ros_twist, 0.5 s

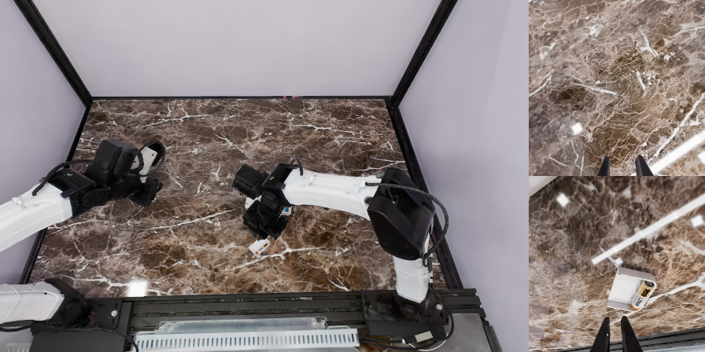R 183 -41 51, -15 21 -96, -57 -81 -9, 8. L 294 226 136, 50 -29 -81, -50 -87 0, 21. Camera -114 -30 838, 52 -3 -85, -3 -100 2

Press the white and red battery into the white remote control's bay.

right_twist: {linear: {x: -0.029, y: -0.013, z: -0.007}, angular: {x: -0.22, y: -0.24, z: 0.55}}
right_gripper: {position: 0.000}
left_twist: {linear: {x: 0.000, y: 0.000, z: 0.000}, angular: {x: 0.00, y: 0.00, z: 0.00}}
left_gripper: {position: 0.020}
